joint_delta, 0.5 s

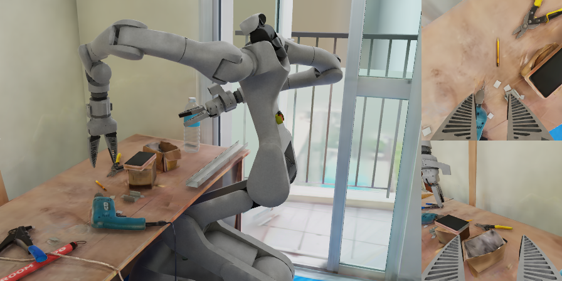R joints -148 -30 39 -145 38 -4 24, 203 -234 192, 81 48 -34, 51 -86 0, 119. L joints -48 41 127 -94 -122 69 10, 344 208 154, 3 -2 -100, -62 -78 0, 68. Base. Camera -544 1681 845, 29 -89 -34, -95 -31 0

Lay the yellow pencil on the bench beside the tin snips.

R500500500500500500500501 L492495507498500494495502 B500500500
